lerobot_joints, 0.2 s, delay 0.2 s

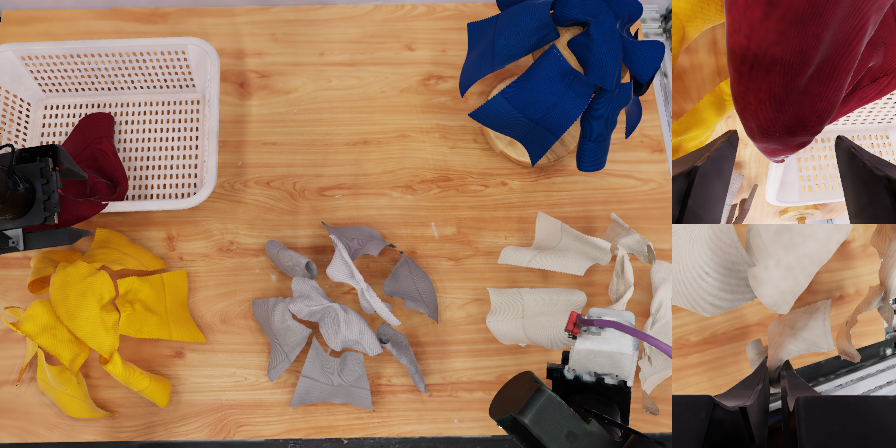R joints 46 47 37 -69 44 44, 145 -300 124, 58 -39 -71, -17 -91 37, 8. L joints 11 108 89 -62 0 -87, 389 346 116, 15 2 -99, 98 14 15, 73. Camera 149 1 823, 28 0 -96, -2 -100 0
{"right_j1.pos": 46.0, "right_j2.pos": 47.0, "right_j3.pos": 36.6, "right_j4.pos": -69.4, "right_j5.pos": 44.2, "right_j6.pos": 44.4, "right_grip.pos": 9, "left_j1.pos": 11.1, "left_j2.pos": 108.4, "left_j3.pos": 88.7, "left_j4.pos": -61.6, "left_j5.pos": 0.3, "left_j6.pos": -86.6, "left_grip.pos": 85}

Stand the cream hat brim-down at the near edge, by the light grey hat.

{"right_j1.pos": 45.2, "right_j2.pos": 47.3, "right_j3.pos": 26.9, "right_j4.pos": -57.8, "right_j5.pos": 44.8, "right_j6.pos": 36.7, "right_grip.pos": 0, "left_j1.pos": 11.6, "left_j2.pos": 108.3, "left_j3.pos": 86.7, "left_j4.pos": -59.4, "left_j5.pos": 0.4, "left_j6.pos": -86.3, "left_grip.pos": 86}
